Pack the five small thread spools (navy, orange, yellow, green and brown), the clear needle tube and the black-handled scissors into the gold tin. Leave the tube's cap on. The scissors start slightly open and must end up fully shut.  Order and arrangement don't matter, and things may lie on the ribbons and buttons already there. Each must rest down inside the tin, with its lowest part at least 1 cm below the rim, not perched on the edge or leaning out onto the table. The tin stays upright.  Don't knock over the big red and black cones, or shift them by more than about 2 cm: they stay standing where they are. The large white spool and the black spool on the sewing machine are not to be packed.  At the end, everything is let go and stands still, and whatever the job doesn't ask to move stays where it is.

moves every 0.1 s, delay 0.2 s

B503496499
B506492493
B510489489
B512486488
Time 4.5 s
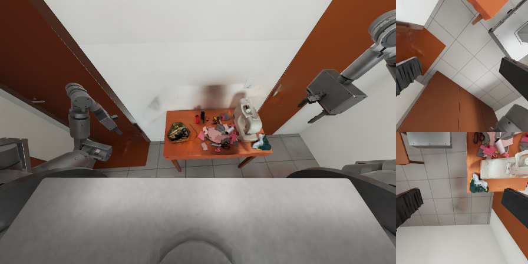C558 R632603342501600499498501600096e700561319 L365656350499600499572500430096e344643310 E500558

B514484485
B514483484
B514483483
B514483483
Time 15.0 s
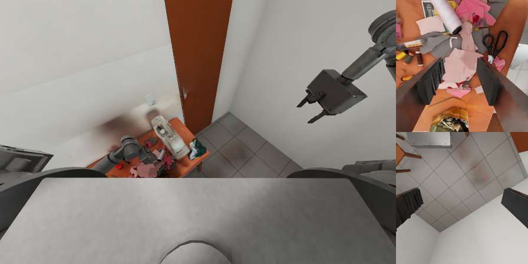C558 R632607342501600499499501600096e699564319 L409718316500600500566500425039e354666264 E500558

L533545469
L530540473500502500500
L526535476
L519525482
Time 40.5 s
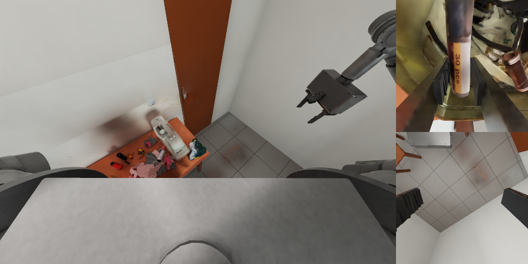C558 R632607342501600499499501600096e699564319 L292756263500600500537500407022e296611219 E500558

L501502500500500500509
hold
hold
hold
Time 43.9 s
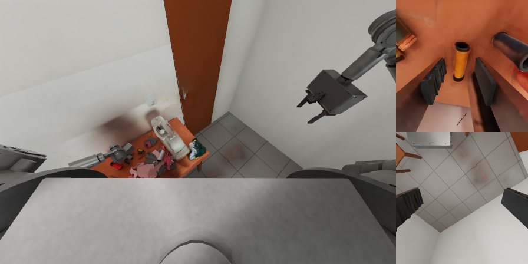C558 R632607342501600499499501600096e699564319 L341757338482598511448500415035e318648266 E500558

L500509500
L500505500500501500494
L500502500500501500494
L500500500500500500488
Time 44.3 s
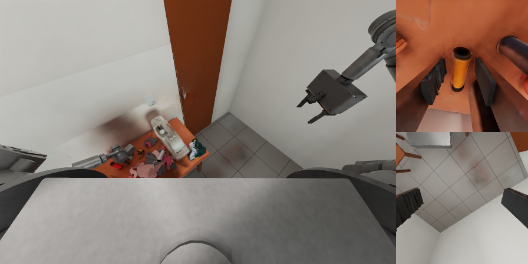C558 R632607342501600499499501600096e699564319 L341760338482598512447500415032e320649266 E500558

L500500500500500500488
L500500500500500500488
L500500500500500500489
L500500500500500500490
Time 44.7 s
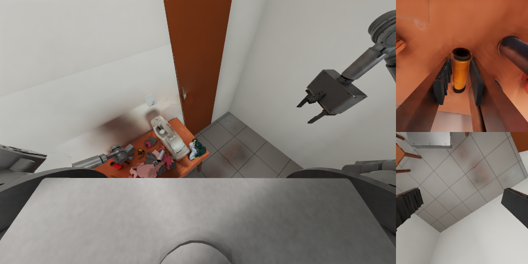C558 R632607342501600499499501600096e699564319 L341760338482598512447500415019e320649266 E500558

L500500500500500500494
L500484500500500500494
L500469500500500500494
L499453500500500500504
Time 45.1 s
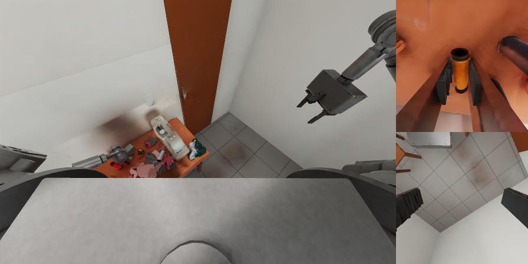C558 R632607342501600499499501600096e699564319 L341758338482598512447500415018e318648266 E500558

L499442500
L495441492500498500500
L492444482500497500500
L485464463500490500500
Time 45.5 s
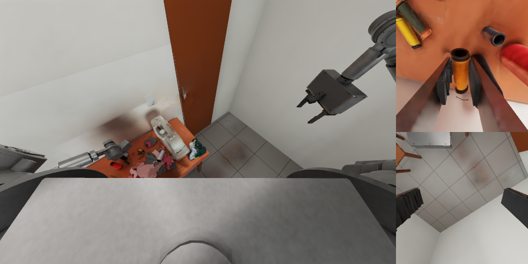C558 R632607342501600499499501600096e699564319 L341735336482598511448500414018e309640263 E500558

L478483448500482500500
L476494441499482500500
L476500440499483500500
L476504439499485500500
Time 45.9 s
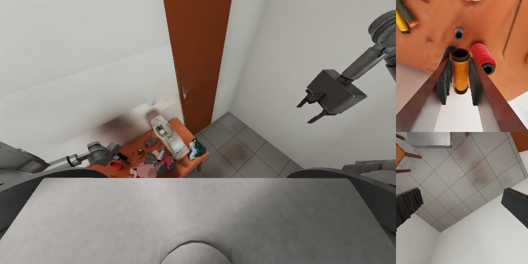C558 R632607342501600499499501600096e699564319 L332725314480598507471501404018e299628248 E500558

L476506439499486500500
L476508438499483500500
L476510438499481500500
L476511439499481500500
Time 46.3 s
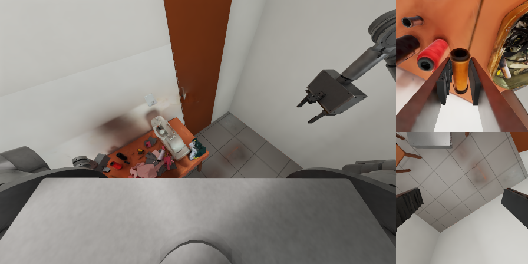C558 R632607342501600499499501600096e699564319 L323727292479598502492501400018e296619231 E500558

L477512439499481500500
L477513439499481500500
L477513439499482500500
L477513440500483500500
